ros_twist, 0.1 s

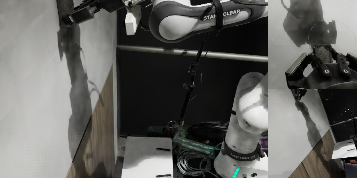R 570 29 671, 89 -4 -45, 6 100 2, 50. Camera 311 770 976, 9 -80 -59, -99 -11 0

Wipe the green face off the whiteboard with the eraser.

twist: {linear: {x: 0.002, y: -0.026, z: -0.073}, angular: {x: 0.00, y: 0.00, z: 0.00}}
gripper: {position: 0.010}
